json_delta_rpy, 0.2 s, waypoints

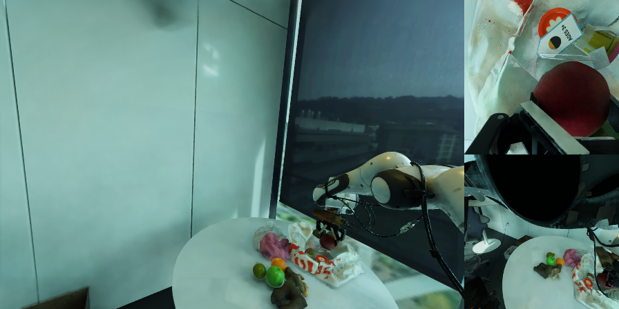R 687 -267 127, -1 0 -100, 94 34 -1, 69. Camera 0 533 684, 94 -32 -14, -31 -95 7

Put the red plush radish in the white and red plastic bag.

{"arm": {"position": {"x": 12.1, "y": -4.7, "z": -54.6}, "rotation": {"roll": -0.4, "pitch": -0.5, "yaw": 0.0}, "grip": 0.34}}
